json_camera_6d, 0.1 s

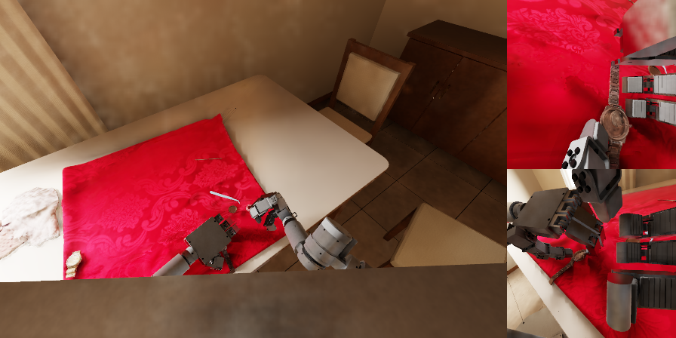R -8 153 730, -94 30 18, -22 -9 -97, 7, tips -61 -82 123, -59 -93 117, -35 -108 116, -6 -90 64. L -119 253 763, -14 55 82, 31 -76 57, 35, tips -56 86 125, -62 130 122, -37 148 126, -11 105 32. Base. Camera 769, -2 -62 -78
{"right": {"position": [-0.008, 0.153, 0.730], "rotation": [0.279, 0.948, -0.153, -0.216, -0.093, -0.972], "gripper": 0.007, "thumb": [-0.061, -0.082, 0.123], "index": [-0.059, -0.093, 0.117], "middle": [-0.035, -0.108, 0.116], "ring": [-0.006, -0.090, 0.064]}, "left": {"position": [-0.119, 0.253, 0.763], "rotation": [-0.938, -0.340, 0.065, 0.315, -0.761, 0.568], "gripper": 0.035, "thumb": [-0.056, 0.086, 0.125], "index": [-0.062, 0.130, 0.122], "middle": [-0.037, 0.148, 0.126], "ring": [-0.011, 0.105, 0.032]}, "base": [0.000, 0.000, 0.000]}

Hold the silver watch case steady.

{"right": {"position": [-0.008, 0.153, 0.730], "rotation": [0.280, 0.948, -0.152, -0.217, -0.092, -0.972], "gripper": 0.009, "thumb": [-0.061, -0.082, 0.122], "index": [-0.059, -0.093, 0.117], "middle": [-0.035, -0.108, 0.116], "ring": [-0.006, -0.090, 0.064]}, "left": {"position": [-0.119, 0.255, 0.765], "rotation": [-0.938, -0.340, 0.065, 0.315, -0.761, 0.568], "gripper": 0.028, "thumb": [-0.057, 0.086, 0.125], "index": [-0.062, 0.130, 0.122], "middle": [-0.031, 0.134, 0.120], "ring": [-0.011, 0.105, 0.032]}, "base": [0.000, 0.000, 0.000]}
